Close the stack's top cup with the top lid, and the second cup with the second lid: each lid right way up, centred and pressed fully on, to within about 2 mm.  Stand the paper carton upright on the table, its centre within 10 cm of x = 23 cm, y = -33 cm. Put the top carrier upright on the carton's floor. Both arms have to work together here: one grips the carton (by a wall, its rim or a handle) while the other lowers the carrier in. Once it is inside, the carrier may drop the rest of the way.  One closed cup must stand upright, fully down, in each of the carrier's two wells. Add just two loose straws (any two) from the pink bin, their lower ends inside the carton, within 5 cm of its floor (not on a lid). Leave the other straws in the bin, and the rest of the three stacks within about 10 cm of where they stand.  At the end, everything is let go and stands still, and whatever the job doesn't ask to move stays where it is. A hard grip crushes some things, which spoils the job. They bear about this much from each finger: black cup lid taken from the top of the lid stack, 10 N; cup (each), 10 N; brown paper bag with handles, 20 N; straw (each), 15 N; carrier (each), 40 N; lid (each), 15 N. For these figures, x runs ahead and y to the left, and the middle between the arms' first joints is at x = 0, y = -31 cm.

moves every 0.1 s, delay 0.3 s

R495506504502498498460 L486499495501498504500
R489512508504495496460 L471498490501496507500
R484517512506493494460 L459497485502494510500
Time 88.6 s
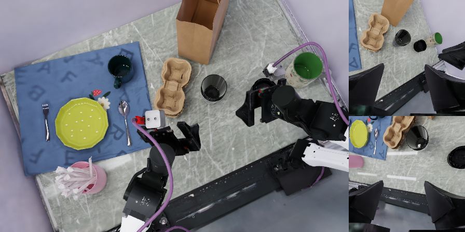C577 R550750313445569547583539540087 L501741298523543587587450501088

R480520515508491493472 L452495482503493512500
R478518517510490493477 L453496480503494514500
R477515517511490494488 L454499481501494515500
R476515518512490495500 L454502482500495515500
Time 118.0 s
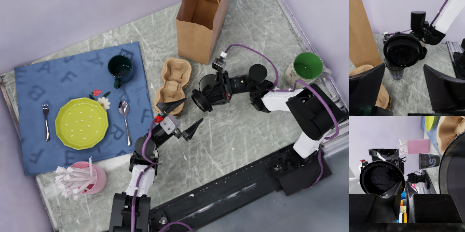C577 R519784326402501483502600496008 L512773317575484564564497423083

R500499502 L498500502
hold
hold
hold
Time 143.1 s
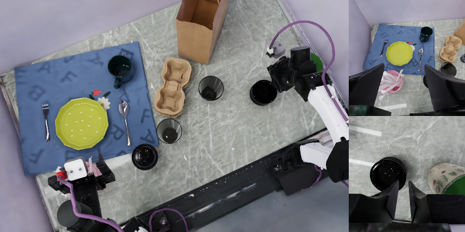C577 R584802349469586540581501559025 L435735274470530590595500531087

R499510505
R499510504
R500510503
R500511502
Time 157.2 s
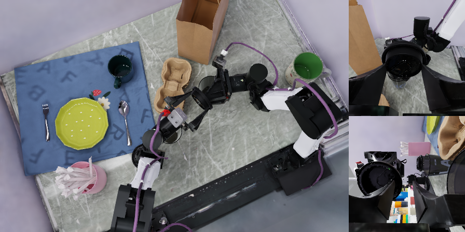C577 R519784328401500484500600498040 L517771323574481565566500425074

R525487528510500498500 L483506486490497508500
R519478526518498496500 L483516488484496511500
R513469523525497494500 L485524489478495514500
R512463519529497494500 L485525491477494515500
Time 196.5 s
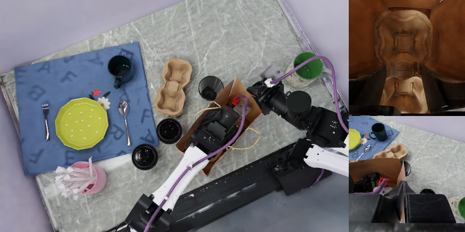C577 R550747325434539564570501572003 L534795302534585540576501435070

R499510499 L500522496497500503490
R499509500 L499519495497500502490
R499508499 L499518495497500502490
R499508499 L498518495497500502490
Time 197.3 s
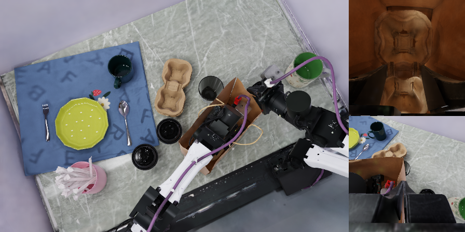C577 R550749325434539564570501572003 L535802304532586539576501435070

R498507499 L497508494497500502490
R499507499 L497508494
R499505499 L497507494
R500503499 L497506494
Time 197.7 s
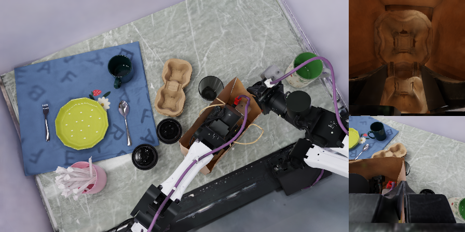C577 R550750326434539564570501572003 L535804304532587538576501435070

R500503499 L497505495
R500503499 L497505495
R501503499 L498504496
R501503499 L498503497
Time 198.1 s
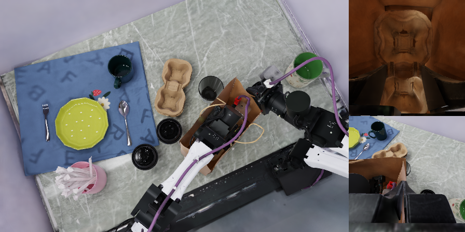C577 R550750325433538563569501573003 L535805303531587538576501435070

R501503499 L498502497
R501503500 L499501498
R501503500
R501503500
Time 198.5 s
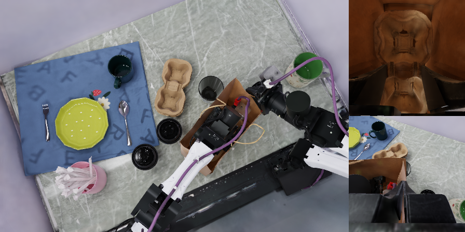C577 R550750325433538563568501573003 L535806303531588537576501435070

R501503500
R501503500
R501503500 L500499500501500499514
R501503499 L500499500501500499506
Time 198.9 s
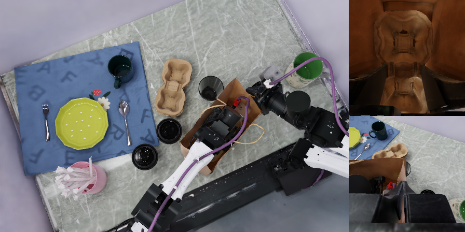C577 R550750325433538563568501573003 L535806302530588536576501435070

R501502500 L500499501501500499505
R502502500 L501497502
R502502500 L502496503
R501502500 L502496503
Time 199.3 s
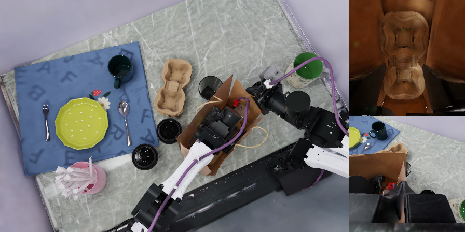C577 R550750325432538563568501573003 L534807302530589535576501435077

R501502500 L502496503
R501502500 L502496503
R501502500 L502496503
R501502499 L500485501
R500502499 L498473499503500498500
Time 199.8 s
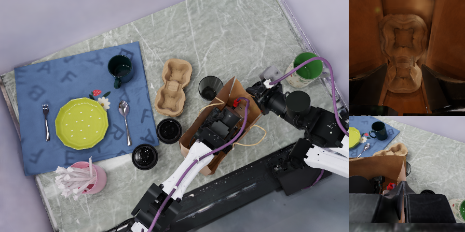C577 R550750325432538563568501573003 L534807302530589536576501435074

R501502499 L496462497503500498500
R501502500 L495452495504500497500
R501502500 L496458497503500497500
R501502500 L496472496
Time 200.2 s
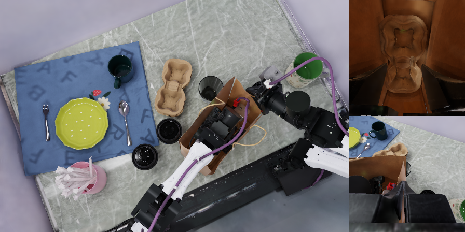C577 R550750325432538563568501573003 L534806302530588536576501435074

R501502499 L496487496
L495495496
L495495496
L495495496
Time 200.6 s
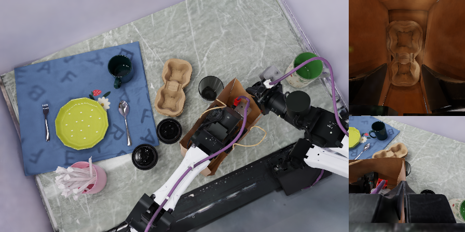C577 R550751325432538563568501573003 L535796302534585541576501435074

L496496497
L497496498
L498497499
L499498500
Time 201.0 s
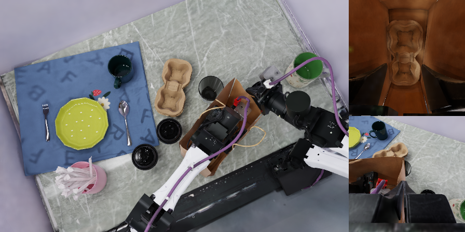C577 R550751325432539563568501573003 L534795301533586540576501435074

hold
hold
hold
hold
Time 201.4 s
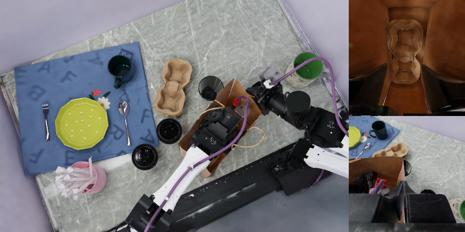C577 R550751325432539563568501573003 L534795300532586538576501435074

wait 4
L500499501501500500460
L500499501501500500460
L500499501501500500460
L500500501501500500488
L500501501500500500492
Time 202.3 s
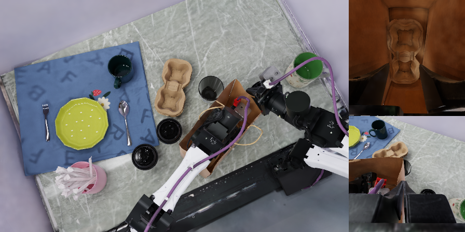C577 R550751325433539562568501573003 L534794300532586539576501435051

L500502501
L500502501
L501502501
hold
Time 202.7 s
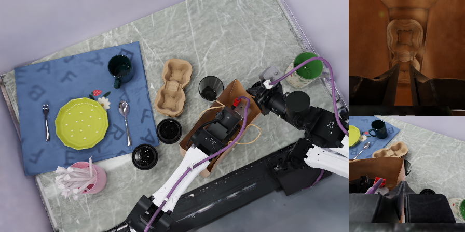C577 R550751325433539562568501573003 L534794300533586539576501435025

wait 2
L500478502501500499500
L499455503503500498500
L497434502505500496500
L494427499505500496500
L489429493504500496500
L487431490504500496500
L486433489505500496500
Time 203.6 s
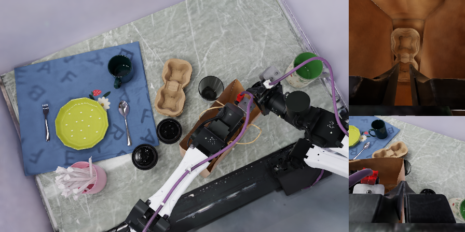C577 R550751325433539563568501573003 L536783303536583543576501435025

L489429490507501494500
L490426491508501492500
L487431490507501493500
L471450488503496497500
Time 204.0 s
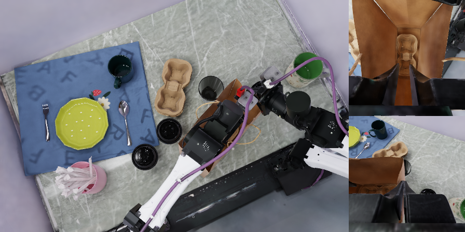C577 R550751325433539563569501573003 L534757303541576551577501436025

L458470487498493500500
L450497486493490504500
L448509486491489505500
L450511484492489504500
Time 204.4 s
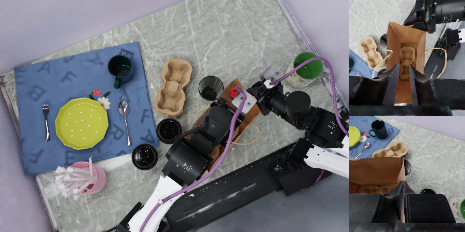C577 R550751325433539563569501573003 L531730301550561562577501437025

L464508486494492503500
L465505488496492502500
L464507490496492502500
L457510491494489502500
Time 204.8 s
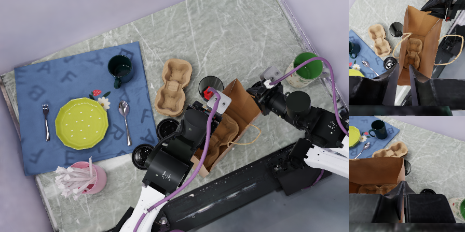C577 R550751325433539563568501573003 L516728298541565564584501445025

L466509493495492502500
L468506491496493501500
L467509490495493501500
L459510489494491502500
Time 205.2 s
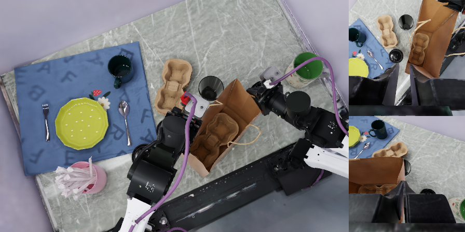C577 R550751325433539563568501573003 L504728295534566567589501454025

L468509491495494502500
L470511490494495502500
L469517489492495502500
L461521489491493502500
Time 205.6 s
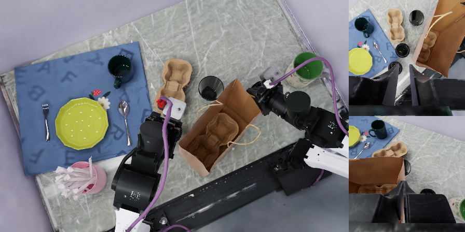C577 R550751325433539563568501573003 L490727292525566571594500466025

L470518491492495502500
L478525491491498502500
L483534492489499502500
L480545493486498503500
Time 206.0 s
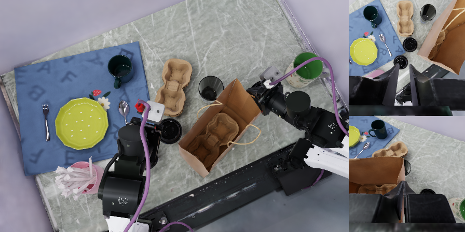C577 R550751325433539563568501573003 L479729289517569570597500476025

L484548497487498503500
L492548502488500503500
L497548504490501503500
L498547506490501503500
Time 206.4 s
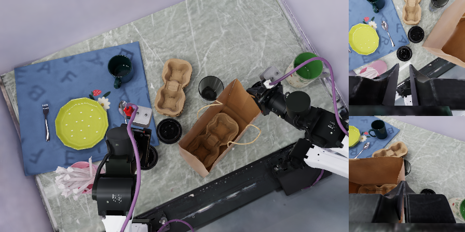C577 R550751325433539563568501573003 L472738285512577562598500481025

L498547507490501503500
L498541507492501503500
L499543506492501504500
L500545505491502504500
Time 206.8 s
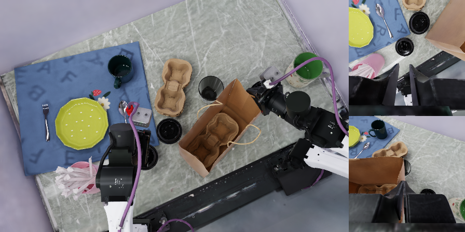C577 R550751325433539563568501573003 L471753283511585551598499481025

L501542504491502504500
L502544503491502503500
L502544504490501503500
L502546503489501503500
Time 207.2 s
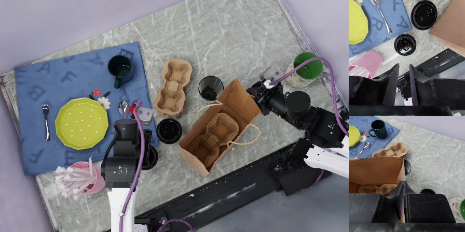C577 R550751325433539563568501573003 L470766283509590542598499482025

L502534504492501503500
L501530503493501502500
L501526502494501502500
L501528500493501502500
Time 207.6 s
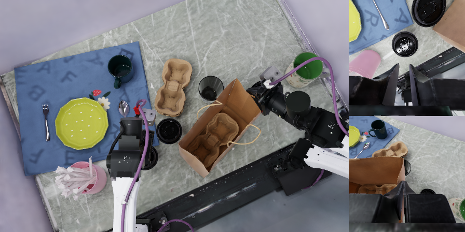C577 R550751325433539563568501573003 L470777283507594534598499481025

L502528499492501502500
L502525499493501502500
L502522499493501502500
L501521499493500502500
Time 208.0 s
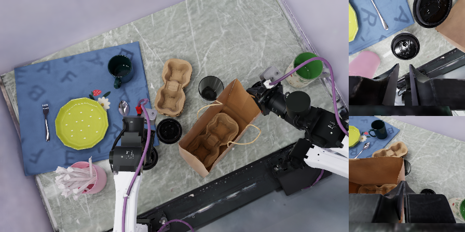C577 R550751325433539563568501573003 L470782283506595532598500481025

L501521498493500501500
L502522497493500501500
L502519496494500501500
L502516496494500501500
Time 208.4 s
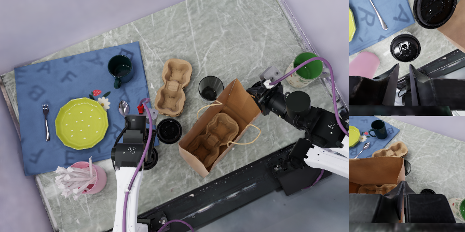C577 R550751325433539563568501573003 L470785284506596529598500480025

L502513496495500501500
L502513496495500501500
L502512496495500501500
L502512496495500501500
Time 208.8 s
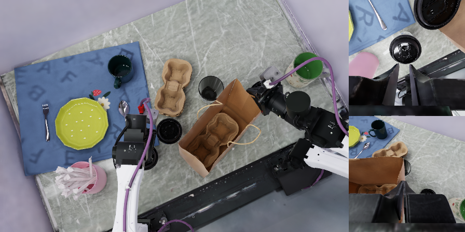C577 R550751325433539563568501573003 L470787284505596528598500480025

L501511496495500501500
L500507497497499500500
L500503498
hold
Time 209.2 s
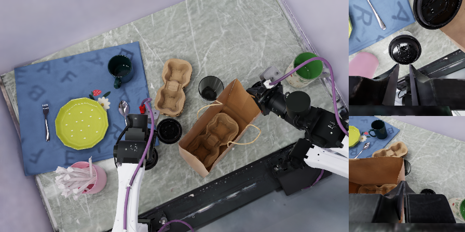C577 R550751325433539563568501573003 L471789284505597525598500479025

hold
hold
L500499500500500500540
L500499500500500500540
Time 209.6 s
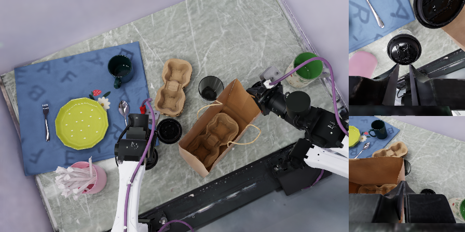C577 R550751325433539563568501573003 L471791283505597523598500480025

L500499500500500500540
L500499500500500500520
L500499500500501500516
L500499500500500500506
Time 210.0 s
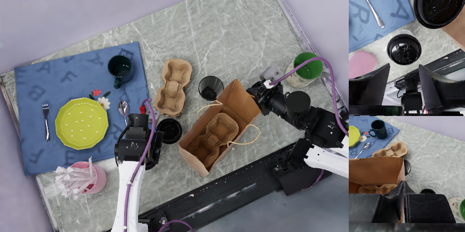C577 R550751325433539563568501573003 L471791283505597523598500480065

hold
hold
hold
hold
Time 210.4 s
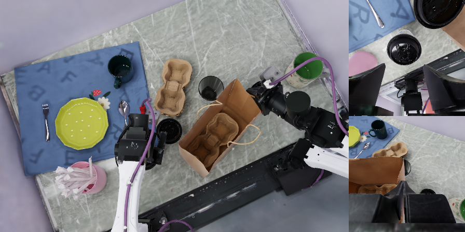C577 R550751325433539563568501573003 L471791283505597523598500480083

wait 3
L499508500
L499515500
L499520499
L498520499
L499516502
L499513504
L499512504
L499512503
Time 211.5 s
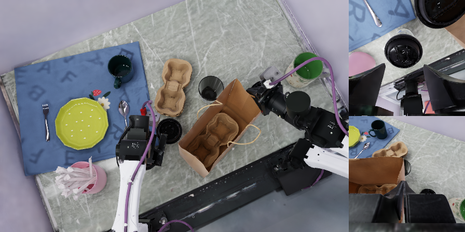C577 R550751325433539563568501573003 L471796282505598521598500480083

L499512502
L498512502
L498511502
L498508502
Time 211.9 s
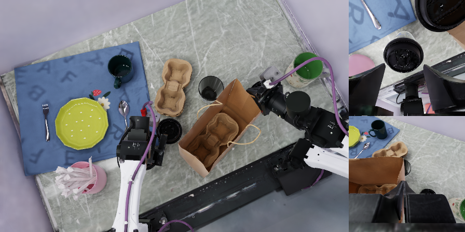C577 R550751325433539563568501573003 L471799282505597522598500480083

L498505501
L498504501
L498504500
L499503500
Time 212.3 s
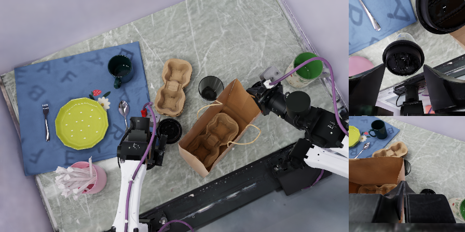C577 R550751325433539563568501573003 L471801283505597523598500480083

L499502500
hold
hold
hold
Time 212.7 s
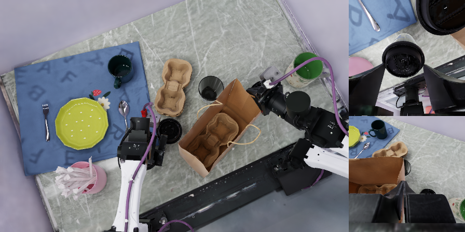C577 R550751325433539563568501573003 L471802283505597523598500480083

hold
L500499499500500500495
L500499499500500500495
L500500499500500500494
L500500499500500500494
